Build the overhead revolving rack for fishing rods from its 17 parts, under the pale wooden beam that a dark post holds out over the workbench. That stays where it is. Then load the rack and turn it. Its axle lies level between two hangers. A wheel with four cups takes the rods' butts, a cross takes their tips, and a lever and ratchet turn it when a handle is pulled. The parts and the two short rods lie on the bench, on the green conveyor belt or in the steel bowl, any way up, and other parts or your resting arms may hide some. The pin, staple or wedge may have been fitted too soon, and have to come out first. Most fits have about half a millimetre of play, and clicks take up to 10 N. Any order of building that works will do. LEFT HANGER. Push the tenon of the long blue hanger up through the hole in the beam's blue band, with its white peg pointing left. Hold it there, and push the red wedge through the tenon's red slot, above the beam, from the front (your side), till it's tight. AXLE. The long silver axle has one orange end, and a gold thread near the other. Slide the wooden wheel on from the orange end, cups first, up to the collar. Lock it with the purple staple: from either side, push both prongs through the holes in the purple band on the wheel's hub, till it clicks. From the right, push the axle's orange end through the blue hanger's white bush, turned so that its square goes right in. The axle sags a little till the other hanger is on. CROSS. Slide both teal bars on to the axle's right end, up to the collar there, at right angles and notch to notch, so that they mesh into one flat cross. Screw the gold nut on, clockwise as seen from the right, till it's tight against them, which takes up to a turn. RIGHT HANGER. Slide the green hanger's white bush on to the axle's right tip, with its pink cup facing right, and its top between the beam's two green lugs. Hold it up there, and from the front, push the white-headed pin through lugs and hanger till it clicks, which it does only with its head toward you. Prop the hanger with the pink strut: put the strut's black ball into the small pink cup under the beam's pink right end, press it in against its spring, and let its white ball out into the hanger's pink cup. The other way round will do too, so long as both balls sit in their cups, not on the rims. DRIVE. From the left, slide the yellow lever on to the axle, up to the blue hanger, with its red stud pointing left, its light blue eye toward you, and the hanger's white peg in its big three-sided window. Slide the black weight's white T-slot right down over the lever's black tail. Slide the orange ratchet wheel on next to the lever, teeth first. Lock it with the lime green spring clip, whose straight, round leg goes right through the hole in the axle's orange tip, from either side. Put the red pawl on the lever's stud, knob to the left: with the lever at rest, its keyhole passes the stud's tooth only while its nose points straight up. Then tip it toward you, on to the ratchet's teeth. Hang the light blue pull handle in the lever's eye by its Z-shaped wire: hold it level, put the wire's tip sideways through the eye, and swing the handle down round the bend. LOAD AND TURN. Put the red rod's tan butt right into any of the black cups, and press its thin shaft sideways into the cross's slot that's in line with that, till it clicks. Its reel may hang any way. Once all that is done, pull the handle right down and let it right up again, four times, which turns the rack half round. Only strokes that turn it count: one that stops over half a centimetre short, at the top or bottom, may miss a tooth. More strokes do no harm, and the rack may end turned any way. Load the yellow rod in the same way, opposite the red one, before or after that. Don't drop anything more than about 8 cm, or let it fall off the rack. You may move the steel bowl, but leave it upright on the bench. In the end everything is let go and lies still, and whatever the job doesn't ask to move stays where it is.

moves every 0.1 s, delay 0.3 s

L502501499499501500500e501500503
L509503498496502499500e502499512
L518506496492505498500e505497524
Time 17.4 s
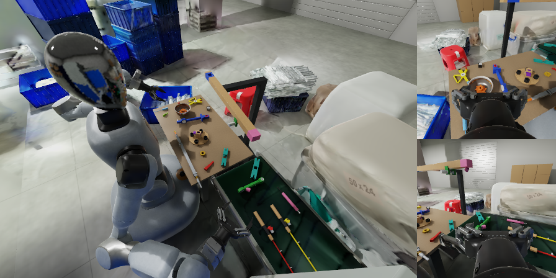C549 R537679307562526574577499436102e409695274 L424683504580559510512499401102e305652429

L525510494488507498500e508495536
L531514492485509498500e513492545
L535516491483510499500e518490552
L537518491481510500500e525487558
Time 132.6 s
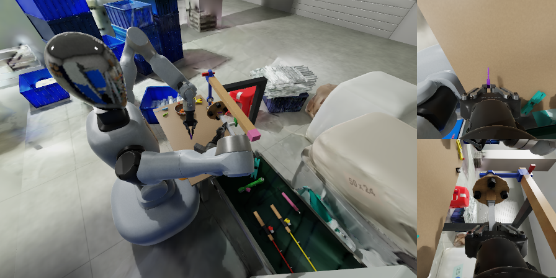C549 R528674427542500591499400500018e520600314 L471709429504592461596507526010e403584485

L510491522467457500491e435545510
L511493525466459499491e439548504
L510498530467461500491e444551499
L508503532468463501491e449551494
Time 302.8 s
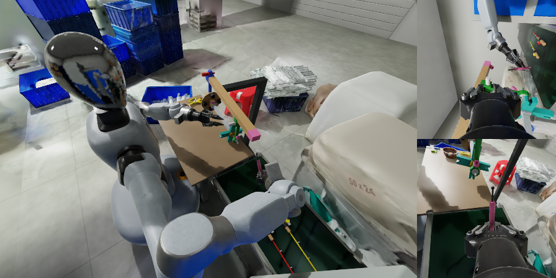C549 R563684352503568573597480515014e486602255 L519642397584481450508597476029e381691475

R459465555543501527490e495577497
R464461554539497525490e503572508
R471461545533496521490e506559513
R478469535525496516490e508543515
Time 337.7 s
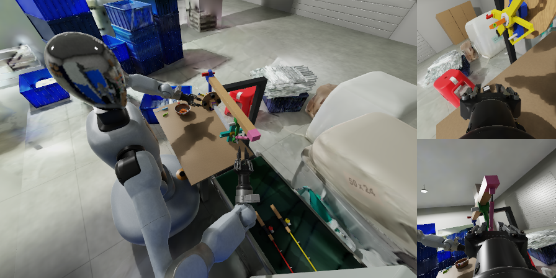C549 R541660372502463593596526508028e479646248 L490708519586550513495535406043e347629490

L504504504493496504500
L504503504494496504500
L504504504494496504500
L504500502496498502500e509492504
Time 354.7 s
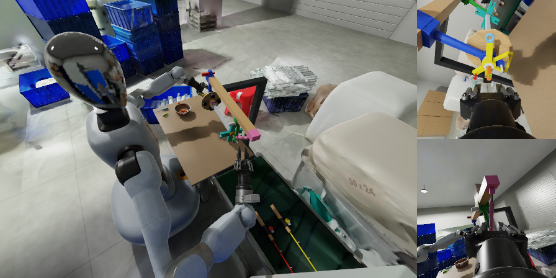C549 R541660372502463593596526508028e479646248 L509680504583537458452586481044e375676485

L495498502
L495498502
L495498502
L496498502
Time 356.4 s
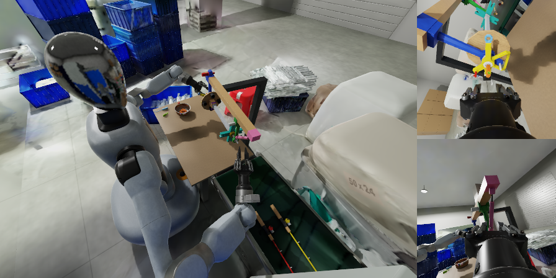C549 R541660372502463593596526508028e479646248 L506679507583537459452586481044e372675486

L482535536517490511500e476473506
L477534540520490511500e474469505
L473532543523491511500e474465505
L469527545525493511500e476461504
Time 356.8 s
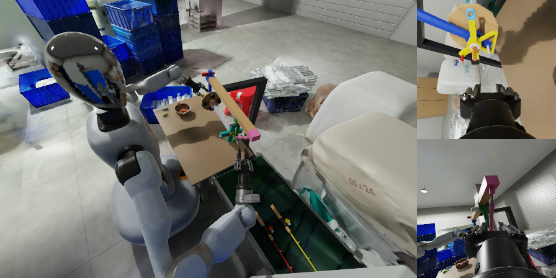C549 R541660372502463593596526508028e479646248 L502691520582554480443581489044e364666488

L466522543528496510500e476458502
L465514540530500509500e478455501
L466509532531505509500e480452499
L468503523531509509500e484450497
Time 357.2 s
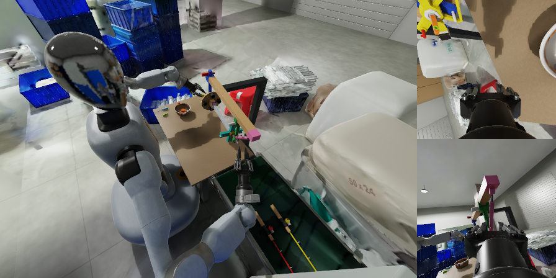C549 R541660372502463593596526508028e479646248 L491701540574567513432573509044e354652490

L471501510529513509500e487450495
L474500497527518509500e490450493
L476501485524521509500e493450492
L476506474521524510500e497451491
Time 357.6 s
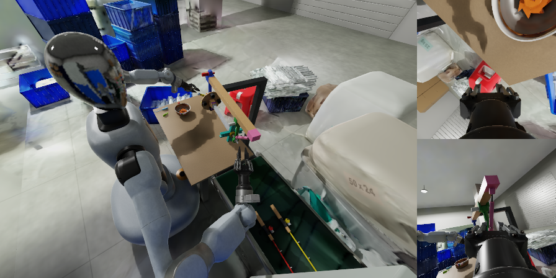C549 R541660372502463593596526508028e479646248 L478702553569562537428553545044e346632489

L474512464517525511500e500454490
L471516458513525512500e503457489
L469518453509525512500e505460489
L466519453506524511500e506464489
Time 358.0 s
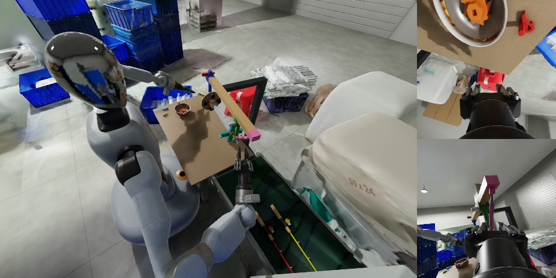C549 R541660372502463593596526508028e479646248 L469701546574558536444522580044e343612486

L464519456504522511500e506469489
L465517461503518510500e506474490
L470513467501514508500e506479492
L477510474500510506500e504486494
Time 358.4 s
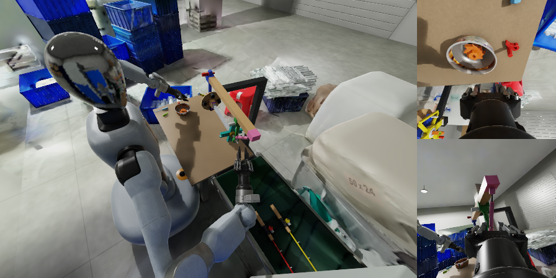C549 R541660372502463593596526508028e479646248 L457708528574566516475504597044e345596481

L486506485500506504500e502492497
L494503494500503502500e501497499
L498501499
hold
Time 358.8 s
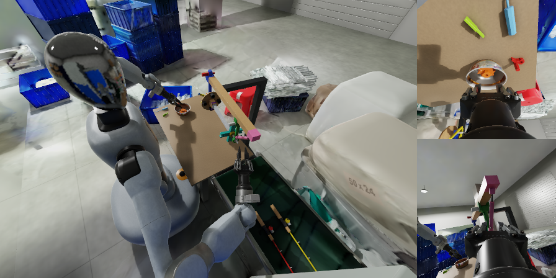C549 R541660372502463593596526508028e479646248 L446712516569573505493500600044e347589478

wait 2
L502505501
L504511501
L505512500
L505512500499499499500
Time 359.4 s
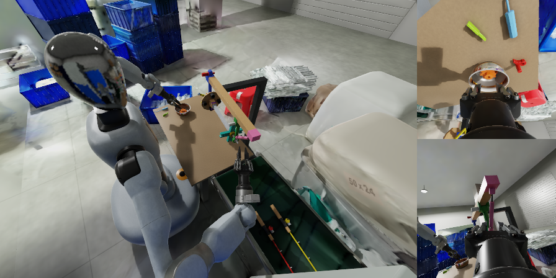C549 R541660372502463593596526508028e479646248 L445713515568573503495500600044e347588478

L506513501
L505513500
L504509500
L503506500
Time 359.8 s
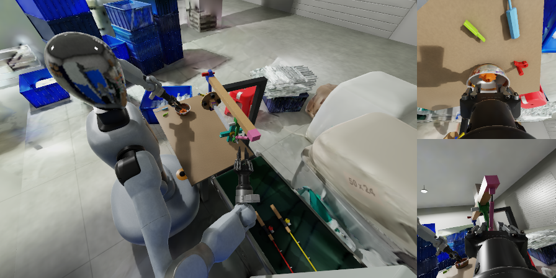C549 R541660372502463593596526508028e479646248 L447717515568573504494500600044e347592481

L503506500
L503506500
L502506500
L502506500
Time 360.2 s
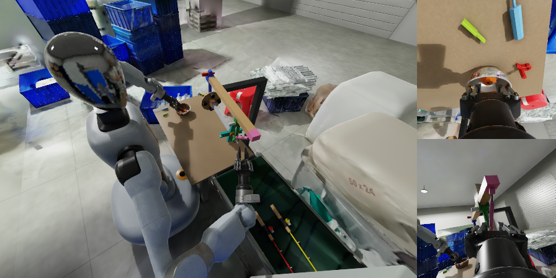C549 R541660372502463593596526508028e479646248 L448721515568573504494501600044e347596482

L502504500
L501502499
L501501500500500500460
L500501499500500500460
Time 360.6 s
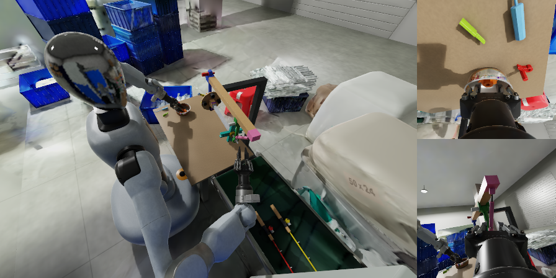C549 R541660372502463593596526508028e479646248 L449723515568573504494501600044e347598483

L501501499500500500468
L500501500500500500473
L500501499500500500473
L500501499500500500473
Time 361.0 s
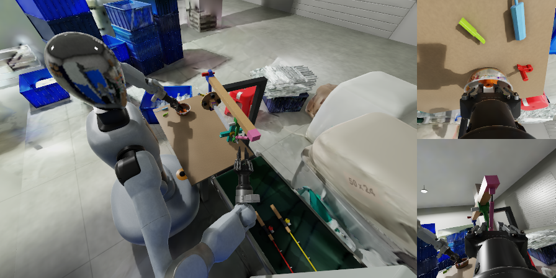C549 R541660372502463593596526508028e479646248 L449723515568573504494500600028e347598483

L500498499
L500495499
L500492499
L500490501
L500479501
L500468501
L501462502
